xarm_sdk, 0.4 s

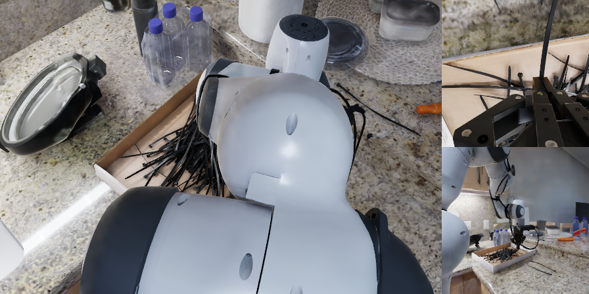R 589 181 90, 0 6 -100, -95 32 2, 4. Camera 98 12 861, 49 28 -82, 50 -86 0
arm.set_servo_cartesian([589.4, 181.2, 90.2, 178.9, 3.0, -108.7])
arm.set_gripper_position(38)

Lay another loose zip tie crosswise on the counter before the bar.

arm.set_servo_cartesian([536.2, 115.2, 83.0, 179.6, 1.7, -99.5])
arm.set_gripper_position(3)
